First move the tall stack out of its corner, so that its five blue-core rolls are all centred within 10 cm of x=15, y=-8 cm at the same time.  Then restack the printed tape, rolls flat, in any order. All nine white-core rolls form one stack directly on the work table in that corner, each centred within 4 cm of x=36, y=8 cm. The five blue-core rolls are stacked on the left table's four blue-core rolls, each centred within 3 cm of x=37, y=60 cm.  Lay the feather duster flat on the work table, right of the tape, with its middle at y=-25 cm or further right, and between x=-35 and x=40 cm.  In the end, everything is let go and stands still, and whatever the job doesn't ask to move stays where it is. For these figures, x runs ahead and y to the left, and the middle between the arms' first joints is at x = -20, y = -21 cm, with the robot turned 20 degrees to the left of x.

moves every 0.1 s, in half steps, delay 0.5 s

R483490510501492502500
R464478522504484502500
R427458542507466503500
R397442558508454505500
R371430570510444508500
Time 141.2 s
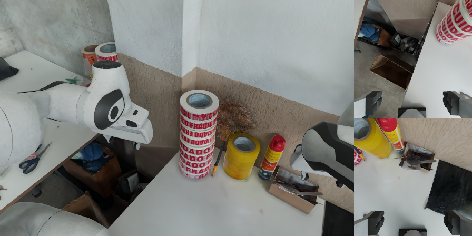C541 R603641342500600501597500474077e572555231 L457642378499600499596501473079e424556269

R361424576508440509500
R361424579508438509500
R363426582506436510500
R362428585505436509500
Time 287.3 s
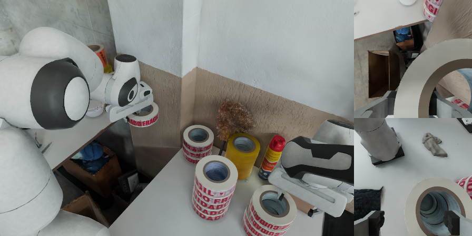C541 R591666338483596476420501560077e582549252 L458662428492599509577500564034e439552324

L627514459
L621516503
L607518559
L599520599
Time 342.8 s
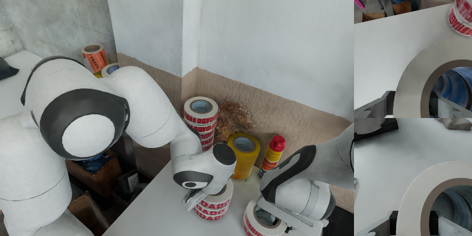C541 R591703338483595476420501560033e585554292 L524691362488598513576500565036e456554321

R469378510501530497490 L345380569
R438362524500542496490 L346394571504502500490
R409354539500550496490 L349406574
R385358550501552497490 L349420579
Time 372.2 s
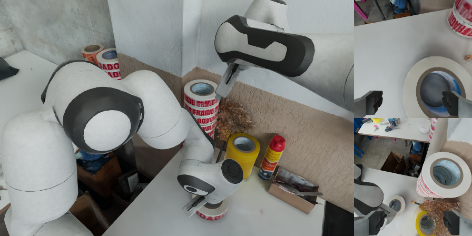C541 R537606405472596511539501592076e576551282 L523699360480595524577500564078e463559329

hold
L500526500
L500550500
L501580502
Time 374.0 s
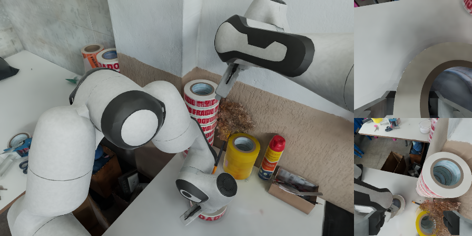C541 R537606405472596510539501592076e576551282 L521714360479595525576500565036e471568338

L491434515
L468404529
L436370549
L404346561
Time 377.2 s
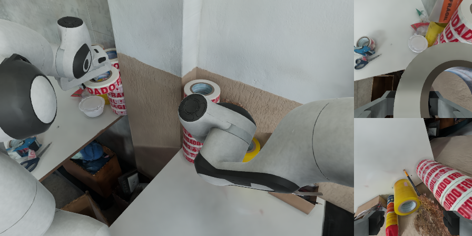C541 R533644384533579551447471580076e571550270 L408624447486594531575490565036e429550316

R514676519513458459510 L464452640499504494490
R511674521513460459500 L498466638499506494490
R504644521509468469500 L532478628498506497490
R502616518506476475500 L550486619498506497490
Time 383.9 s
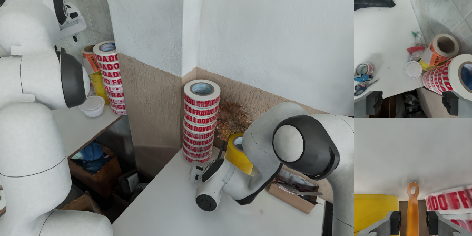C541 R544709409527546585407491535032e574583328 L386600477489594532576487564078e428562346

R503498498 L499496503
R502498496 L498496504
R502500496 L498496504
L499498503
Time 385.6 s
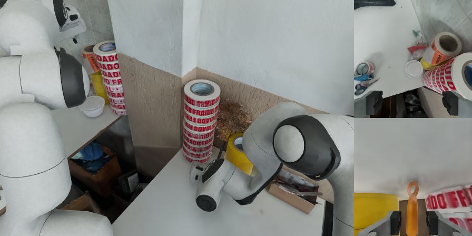C541 R544708408527545585407491534014e574582328 L386601477489594532576487564078e428562346

R493482493
R487464482
R471448457
R456438436
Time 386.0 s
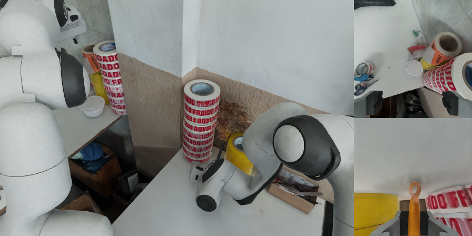C541 R544708408527545585407491534012e574582327 L386602477489594532576487564078e428562347

R442434406
R436432389
R448438384499508498490
R462446389496518500490
R481456404490538504490
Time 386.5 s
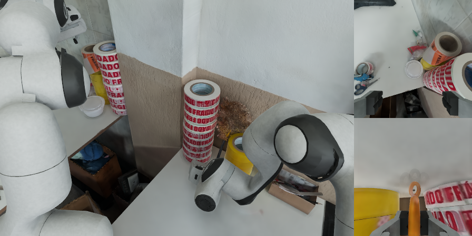C541 R541704405527546585407490535012e573578324 L386601477489594532576487564078e428562347

R493466420484554505490
R500472432481564507490
R499478437479568508490
R497482441477570509490
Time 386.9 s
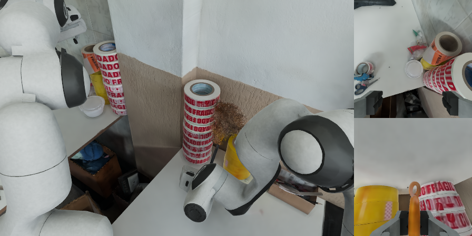C541 R532696389529548582408490539012e568571316 L386601477489594532576487564078e428562347

R493486443479570511490
R491488444477570512490
R491488444477570512490
R493488446475572513490
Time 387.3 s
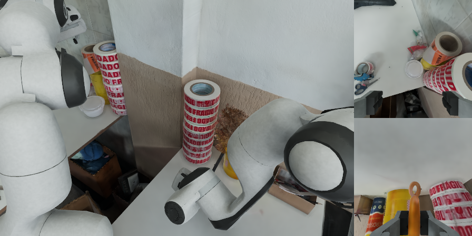C541 R533692375554558561429492570012e565566309 L386601477489594532576487564078e428562347

R493490446475572513490
R494494448476572515490
R493498450476572515490
R495508454476572517490
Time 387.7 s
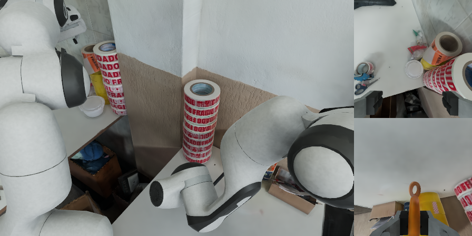C541 R533691365567566535457496590012e565565308 L386601477489594532576487564078e428562347

R493514455476572517490
R492522460471560532490
R490528464466546547490
R488534470464536560490
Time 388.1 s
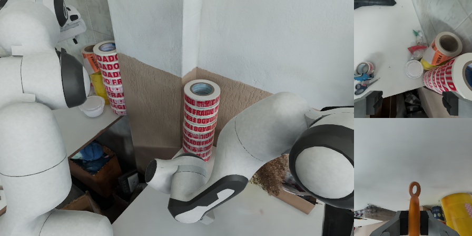C541 R534689354569573496497508600012e566565308 L386601477489594532576487564078e428562347

R493538469464530567490
R496542470464528571490
R494544468465528573490
R491548470465528573490
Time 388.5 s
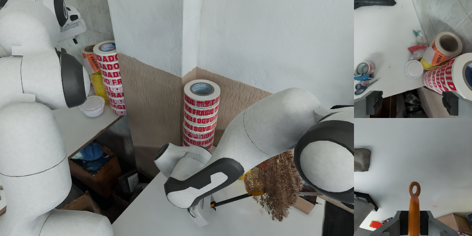C541 R534690347555577469523522595012e570565309 L386601477489594532576487564078e428562347

R489550474465528573490
R486548478469526568490
R482544483473524563490
R479534489480520552490
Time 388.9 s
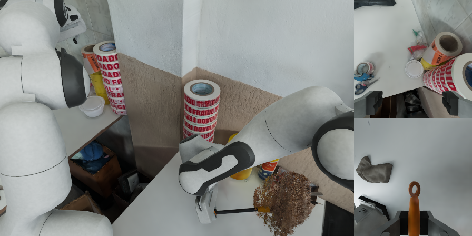C541 R534695342523582447527547584012e580566311 L386601477489594532576487564078e428562347

R477526493485516544490
R476516499490512534490
R476510503495510526490
R477506509498506520490
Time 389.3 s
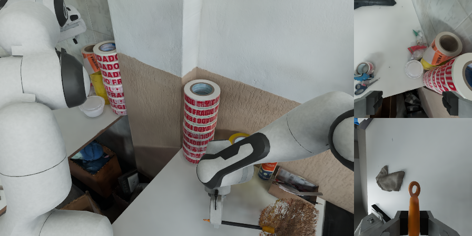C541 R536701337491573432520568571012e591570316 L386601477489594532576487564078e428562347

R480502513502506515490
R481500514503504512490
R482498516503504512490
R483500515504504510490
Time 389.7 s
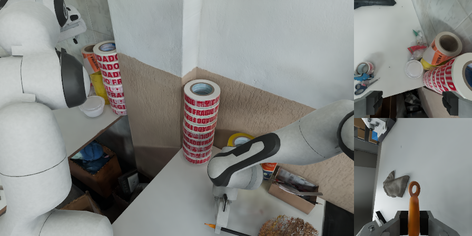C541 R536705334476564427513576563012e599576320 L386601477489594532576487564078e428562347

R488500515502504508490
R492502510501504506490
R494502506
R497502502
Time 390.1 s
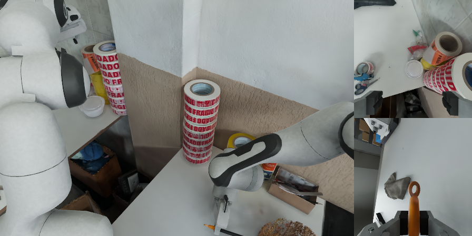C541 R535705334475564427511577563012e601577320 L386601477489594532576487564078e428562347

hold
hold
hold
hold
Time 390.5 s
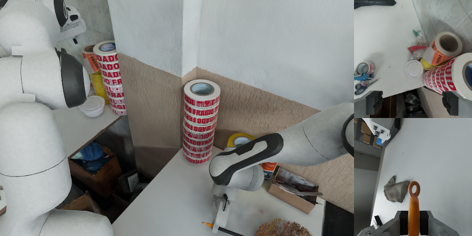C541 R534705336471564429510576564013e602578321 L386601477489594532576487564078e428562347

hold
hold
R501500502500498500534
R501500502500498500534
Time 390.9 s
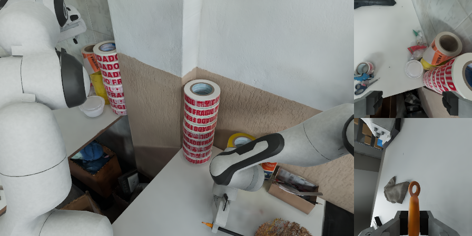C541 R533705336470563429510576564014e603579321 L386601477489594532576487564078e428562347

R500500500500498500530
R502500499499500498509
hold
hold
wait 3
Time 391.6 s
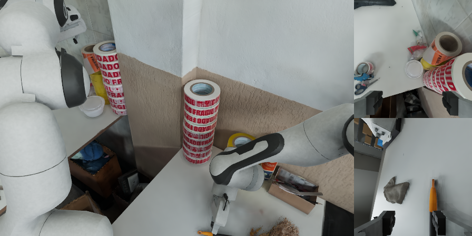C541 R533705336470564429509576564048e603579321 L386601477489594532576487564078e428562347

R507482512
R513464525
R521422541499500498531
R529384555501500497531
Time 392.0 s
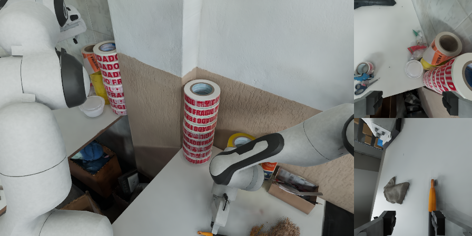C541 R533705336470564429509576564046e603579321 L386601477489594532576487564078e428562347

R531354551501498497518
R532340541
R528364523504496495500
R525392510505496497500
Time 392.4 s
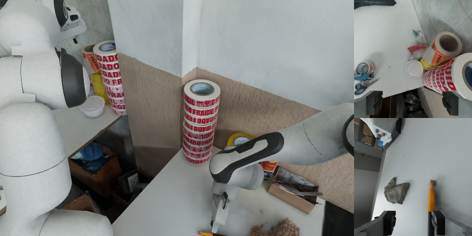C541 R533703338470563428509577563060e602577319 L386601477489594532576487564078e428562347

R521434499502496496500
R519466493
R518484491
R515492491
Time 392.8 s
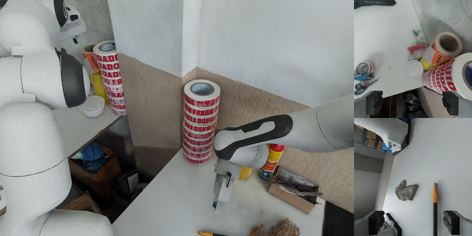C541 R535683347469562428509577563076e601569312 L386601477489594532576487564078e428562347

R514494492
R514494492
R512494493
R507496493
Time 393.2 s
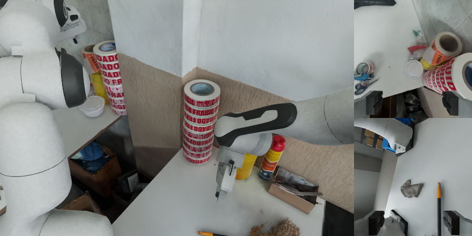C541 R536675348471564429510576564076e598564306 L386601477489594532576487564078e428562347

R503498493
R501500494
R500500496
hold
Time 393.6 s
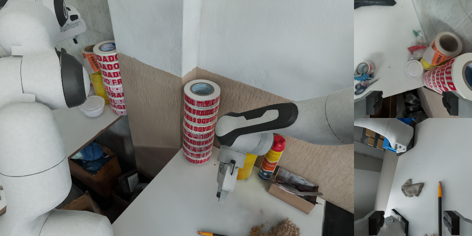C541 R537675347470563428509577563076e598563306 L386601477489594532576487564078e428562347

hold
hold
hold
hold
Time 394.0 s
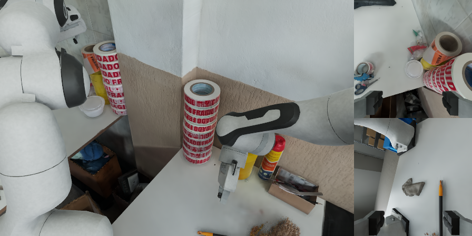C541 R538674347471563428509577563076e598563305 L386601477489594532576487564078e428562347

hold
hold
hold
hold
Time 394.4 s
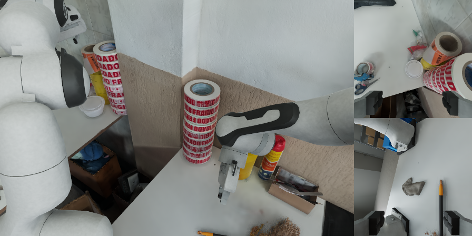C541 R538674346471563428510577563076e597563304 L386601477489594532576487564078e428562347

hold
hold
hold
hold
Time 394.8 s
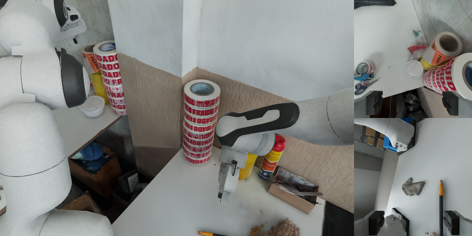C541 R538674346471563428510577563076e597563304 L386601477489594532576487564078e428562347

hold
hold
hold
hold
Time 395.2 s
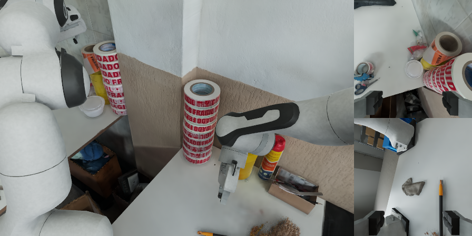C541 R538674346471563428510577564076e597563304 L386601477489594532576487564078e428562347

done
